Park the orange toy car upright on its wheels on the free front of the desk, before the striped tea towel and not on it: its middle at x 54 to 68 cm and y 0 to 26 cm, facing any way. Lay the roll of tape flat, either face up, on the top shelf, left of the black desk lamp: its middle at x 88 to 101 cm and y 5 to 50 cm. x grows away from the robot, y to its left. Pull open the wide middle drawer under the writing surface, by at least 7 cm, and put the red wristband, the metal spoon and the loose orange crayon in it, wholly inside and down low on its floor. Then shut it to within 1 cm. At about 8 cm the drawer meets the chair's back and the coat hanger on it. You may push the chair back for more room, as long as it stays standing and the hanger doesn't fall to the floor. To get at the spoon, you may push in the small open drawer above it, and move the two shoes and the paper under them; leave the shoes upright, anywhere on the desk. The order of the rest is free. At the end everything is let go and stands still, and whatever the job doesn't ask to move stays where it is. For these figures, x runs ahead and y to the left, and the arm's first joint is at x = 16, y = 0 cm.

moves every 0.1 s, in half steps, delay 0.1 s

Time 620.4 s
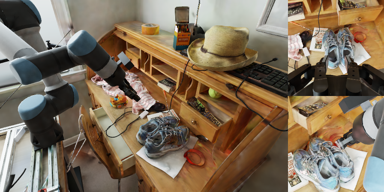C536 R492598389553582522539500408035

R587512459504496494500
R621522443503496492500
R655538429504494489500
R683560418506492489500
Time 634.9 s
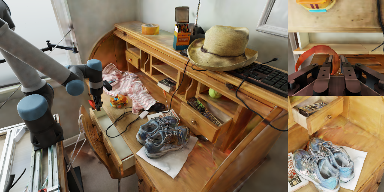C536 R427667448492599494555500416015

R498550501506500493490
R498548501506500493490
R504546503508500489490
R507546506509500487490
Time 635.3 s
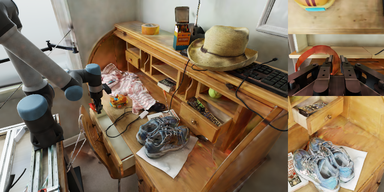C536 R427673448495600496555500416015

R511546510512500483490
R514546511511500481490
R515546513513500481490
R514544511511500481490
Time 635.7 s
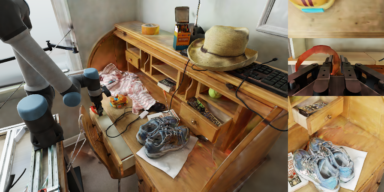C536 R428678449501600500555500416015

R517542512513500481490
R519540513514500482490
R521538517514500482490
R524538518514500482490
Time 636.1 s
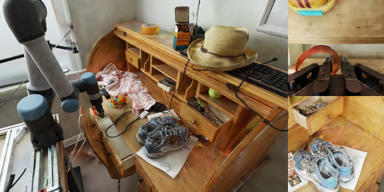C536 R430684450509599506555500416015

R524538518513500481490
R524538518513500481490
R518540514508500485490
R511544510506500490490
